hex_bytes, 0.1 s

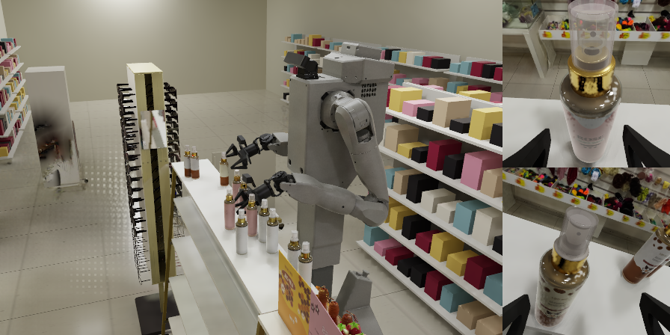R -106 713 2035, -87 36 -34, -45 -30 85, 89. L -58 742 1574, -85 39 -37, -40 0 92, 59. Camera 822, 0 34 94, 100 0 0

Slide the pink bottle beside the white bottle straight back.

8008008008008008000237A87C16E18147DB7F0544
